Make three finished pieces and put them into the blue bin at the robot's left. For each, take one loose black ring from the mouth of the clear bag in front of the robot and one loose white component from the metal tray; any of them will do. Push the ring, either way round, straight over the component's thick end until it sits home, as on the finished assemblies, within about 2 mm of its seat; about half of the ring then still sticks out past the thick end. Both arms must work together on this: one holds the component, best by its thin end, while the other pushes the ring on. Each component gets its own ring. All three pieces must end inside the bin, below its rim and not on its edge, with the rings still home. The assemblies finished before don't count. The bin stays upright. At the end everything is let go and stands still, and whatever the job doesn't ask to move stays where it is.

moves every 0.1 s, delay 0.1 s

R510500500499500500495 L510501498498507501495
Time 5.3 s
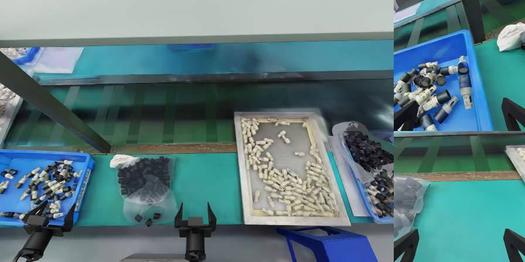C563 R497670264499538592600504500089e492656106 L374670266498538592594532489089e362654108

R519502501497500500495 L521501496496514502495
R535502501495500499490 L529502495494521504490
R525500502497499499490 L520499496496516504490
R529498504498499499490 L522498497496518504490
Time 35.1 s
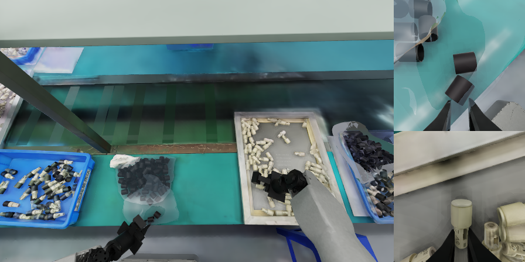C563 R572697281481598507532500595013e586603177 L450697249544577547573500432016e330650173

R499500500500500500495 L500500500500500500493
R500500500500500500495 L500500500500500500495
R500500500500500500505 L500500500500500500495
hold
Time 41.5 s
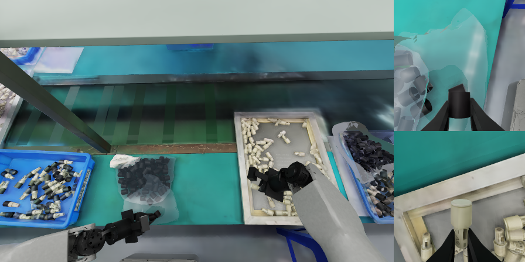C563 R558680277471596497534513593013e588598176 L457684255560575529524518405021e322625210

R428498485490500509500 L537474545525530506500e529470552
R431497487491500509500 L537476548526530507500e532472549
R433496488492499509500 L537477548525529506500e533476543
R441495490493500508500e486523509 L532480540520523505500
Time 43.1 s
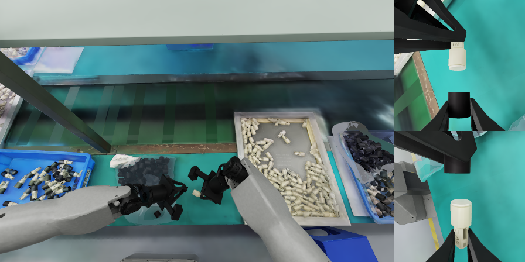C563 R503676270451584476529541586013e576614187 L487672279568569525460563434021e348617234

hold
hold
hold
hold
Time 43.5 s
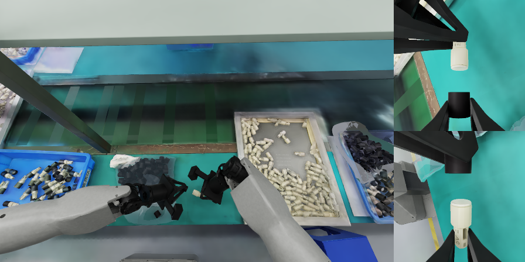C563 R503676271451584477529541586013e576614187 L487672279568569525460564434021e348617234

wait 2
L504501499
L508502498
L511502496
L512502495
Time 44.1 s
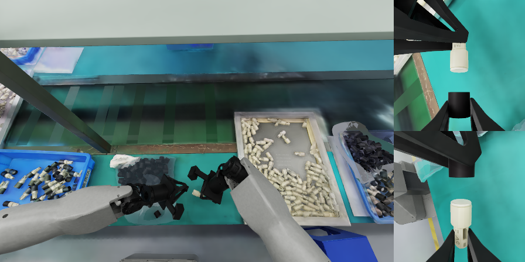C563 R503676271451584477529541586013e576614187 L489673279568569525460563434021e349618234

L509502496e508510496
L507501498e506510495
L504501498
L502502498
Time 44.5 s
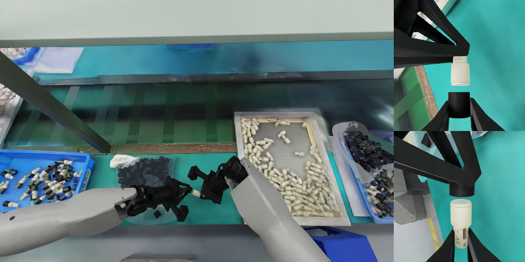C563 R503676271451584477529541586013e576614187 L492674277568569525460563434021e352621233

L500499500
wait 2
L502499500
L504500499
L505500498
L506500498
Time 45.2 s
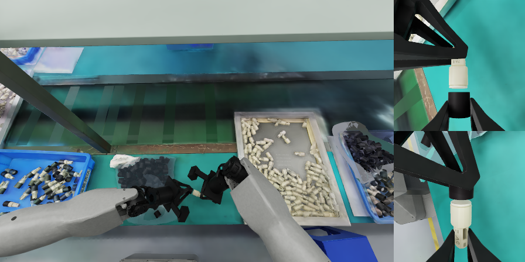C563 R503676271451584477529541586013e576614187 L493674277568569525460563434021e352621233

L509502495500501499500
L511503493500502498500
L511504492499502498500
L512504489499503498500e507511494
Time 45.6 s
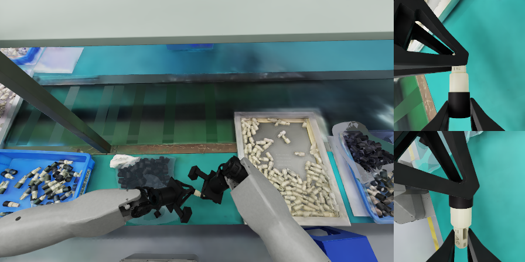C563 R504676271452585477530540586013e576614187 L495675277569568525460564434021e354623233

R497499499 L511503488498503498500e507511493
R496498498 L511504487498502498500
R494498498 L510503488498502498500
R494496499 L511501488499503498500
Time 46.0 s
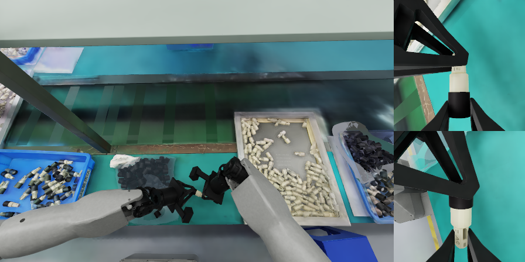C563 R505678270453585477531540586013e577614187 L496676277569568525461564434021e355625231

R493496499499499503500 L510501489499503498500
R493496499499499503500 L509500489499503498500
R493495499499499503500 L508500488499503498500
R492495499500499503500 L508500489499502499500
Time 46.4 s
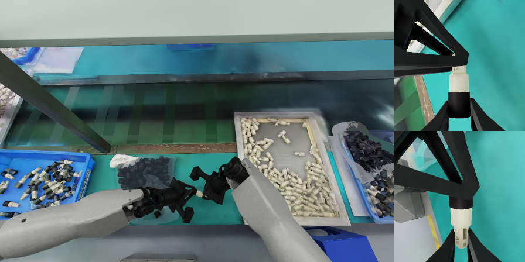C563 R506678270453585477531541586013e577614187 L496676277570568524461564434021e356625231

R492495499500499503500 L508500489499502499500
R492495499500499503500 L508500489499502499500
R492495499500499503500 L507500489499503498500
R492495499500499503500 L508499489499503498500
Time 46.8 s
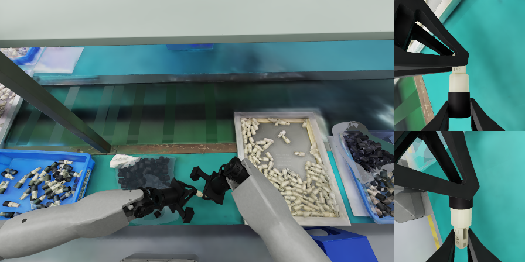C563 R506678270453585477531541586013e577614187 L496677277569568525461564434021e356625231

R492495500500499503500 L505497492499503499500
R492495500500499503500 L502495496500502500500
R492494500500499503500 L504497494499503500500
R492495500 L507499492499503499500
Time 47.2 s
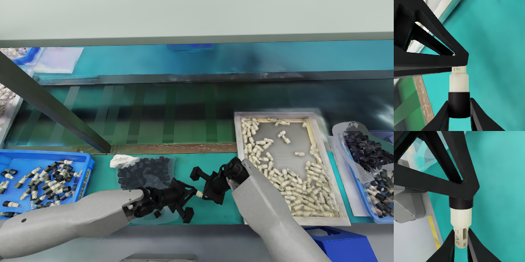C563 R505678270453585477531541586013e577614187 L496676277569568524460564434021e356625231

R493496500 L509500491499503498500
R493496499 L511501489499503497500
R493496499 L512501488499503497500
R492496499499498502500 L513501487498503497500
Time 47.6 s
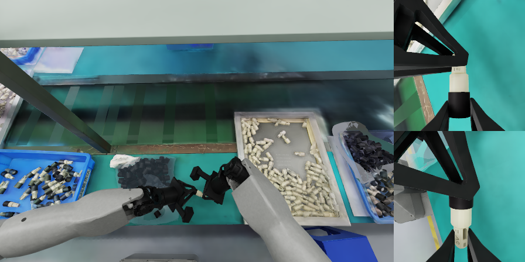C563 R506678271453585477532540586013e577614187 L496676277570568523460564434021e356625231

R492495498499498503500 L512500486498503498500
R491494499499499503500 L511499487499503498500
R490493499500499504500 L510498488499503498500
R490494499500499504500 L510498487499503498500
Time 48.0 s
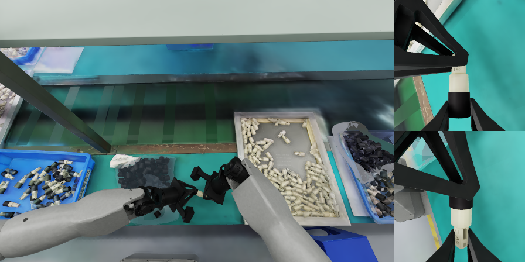C563 R506678271454586477532540586013e577614187 L497677277570567523461564434022e356625231

R490494499500499503500 L510498487499503498500
R490494498500498503500 L510498487499503498500
R490494498499498503500 L510498487499503498500
R490494498499498503500 L510498487499503498500
R490494499500499503500 L505497490499502500500
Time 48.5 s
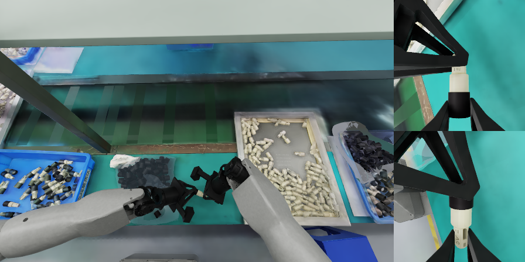C563 R506678271454586477532540586013e577614187 L497677277570567523461564434022e356625231

R490494499500499504500 L501495494500501502500
R490494499499499504500 L503496492
R492495499500499503500 L507499490500503499500
R493496498 L510501488499503497500
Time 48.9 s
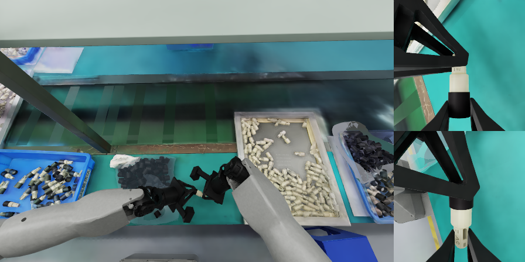C563 R506678271453585477531541586013e577614187 L496676277568569524460563434022e356624232

R493496498 L512501487499504497500
R492496498 L513501485498504497500
R492495499 L515500485498504497500
R492495498499498502500 L514500485498504497500
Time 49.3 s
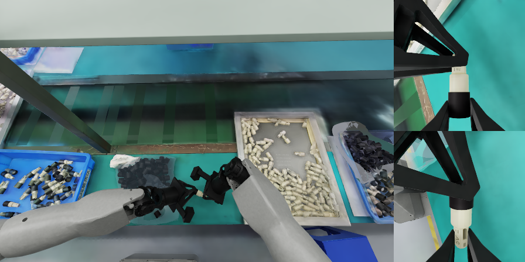C563 R506678271453585477532540586013e577614186 L497677277570568524460564435022e356625232

R490494498499498503500 L513499485498504497500
R490493499499499503500 L512498485499503498500
R489493499499499504500 L512498485499503498500
R489493499499499504500 L512498486499503498500
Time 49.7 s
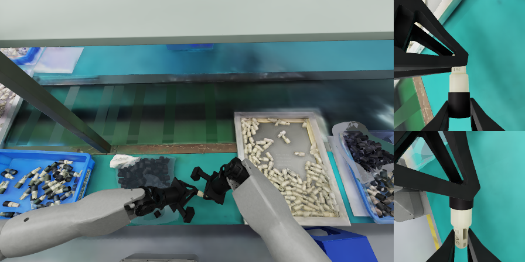C563 R507679271454586477532540586013e577614187 L497677277570568523460564434022e357625231

R489493499499499504500 L512498486499503498500
R489493499499499504500 L511498486499503498500
R489493499499499504500 L511497486499504498500
R489493499499499504500 L498494495500501501500
R489493499499499504500 L485490503501499504500
R490494499500499503500 L483491504
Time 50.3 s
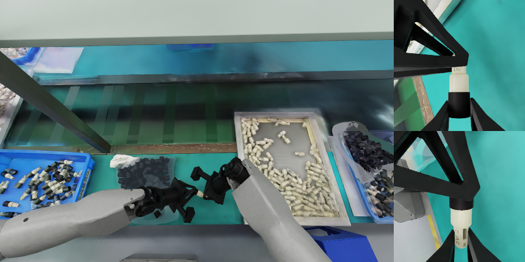C563 R506678270453585476531541586013e577614187 L496676277569569524460563434022e356625232

R495496501 L487494505
R501500500 L491497505
R503502498 L492498504
R504502499 L494499503
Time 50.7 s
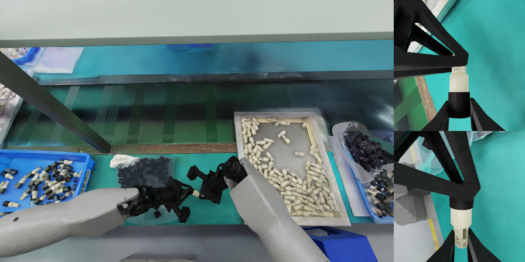C563 R502676271450583476529542586013e576615187 L493674277568570523458563435022e353622232

R505502500 L497501502
R504503501 L498501502
R503502501 L498500502
R503501500 L498501502
R502501500 L499501501
R502501501 L499500502
R502501501 L499500502
L498501501
L499501501
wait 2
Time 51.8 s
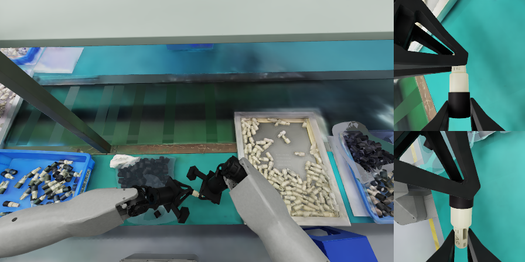C563 R503676270451584476529541587013e576614187 L492674277568569524458563435022e352622232

hold
R497499500
R498499500
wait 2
L500502499
L499504499
L501504498
L503503498
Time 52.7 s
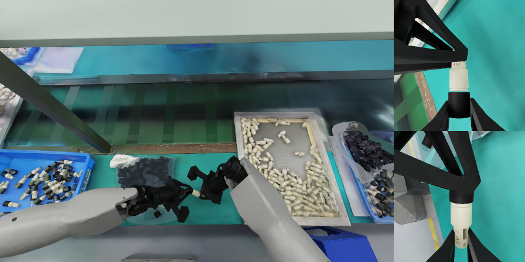C563 R503676270451584476529541586013e576614187 L492674277568569524458563435022e352622232

L506504495500500499500
L509505493499501499500
L510506491
L511506490499502499500
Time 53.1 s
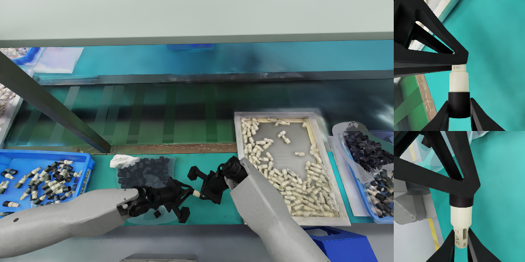C563 R503676270451584476529541586013e576614187 L494675277569568524459564435022e353623232

L510505490
L510505490
R498499500 L509504490498502499500
R497498500 L510504489498503499500
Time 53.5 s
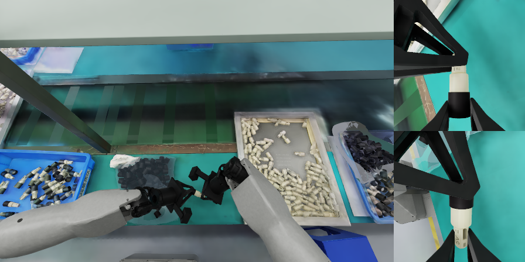C563 R504677270452584476530541586013e576614187 L495675277569568524459564435022e354624232

R496498500 L509503489498502499500
R496497500 L508503489
R496497499 L507503489
R496498499 L507503489
R496498499 L507503489
R496497499 L507503489
R496497499 L507503489
R497498499 L507503489
R497498499 L505501493
R496498499 L503500496500501501500
R496498499 L506501493499502500500
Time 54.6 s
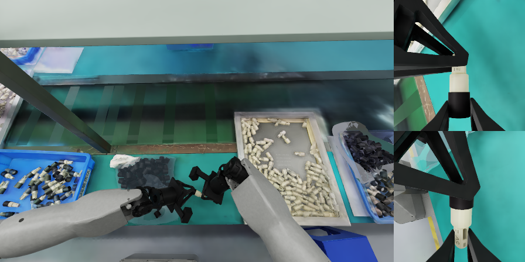C563 R505677270452585477531541586013e576614187 L495676277569568524460564435022e355624232

R497498499 L508503491
R498498499 L510503490
R497498499 L512503488499503498500
R497498499 L513503487498503498500
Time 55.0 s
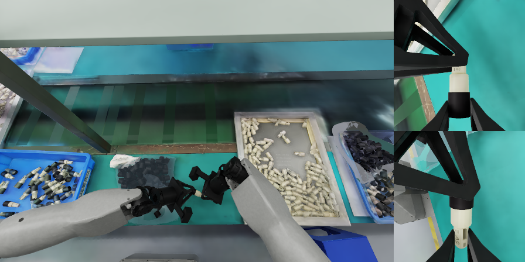C563 R505677271452585477531541586013e576614187 L495676277569568524459564435022e355624232

R496498499 L513504486498503498500
R496498499 L512503485498503498500
R495497498 L511503486498503498500
R494497498 L511503486498503499500
